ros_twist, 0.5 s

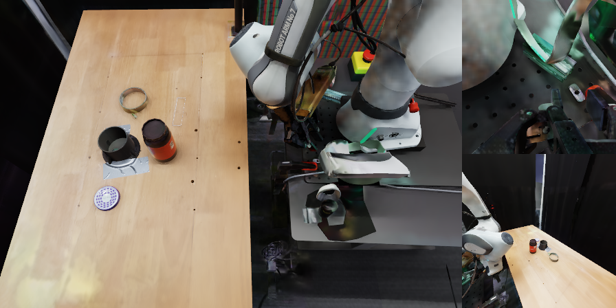R 134 83 53, -61 32 -72, 46 89 0, 32. Camera 323 466 747, 4 -44 -90, -100 -7 -1

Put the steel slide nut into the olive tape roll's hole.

twist: {linear: {x: -0.002, y: 0.000, z: -0.001}, angular: {x: 0.00, y: 0.00, z: 0.00}}
gripper: {position: 0.032}
